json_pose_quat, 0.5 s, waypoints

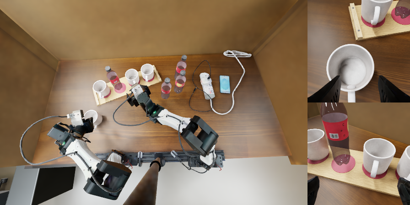R 396 174 160, 76 56 -33, 60 -80 3, 93. L 215 437 150, 71 11 -70, 20 -98 5, 44. Camera 56 25 879, 34 4 -94, 1 -100 -4
{"right": {"position": [0.396, 0.174, 0.160], "rotation": [0.173, -0.771, -0.268, -0.551], "gripper": 0.093}, "left": {"position": [0.215, 0.437, 0.150], "rotation": [0.015, -0.915, -0.102, -0.390], "gripper": 0.044}}

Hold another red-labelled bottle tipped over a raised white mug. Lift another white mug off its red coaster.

{"right": {"position": [0.326, 0.002, 0.170], "rotation": [0.092, -0.777, -0.128, -0.609]}, "left": {"position": [0.330, 0.418, 0.138], "rotation": [0.018, -0.915, -0.057, -0.400]}}
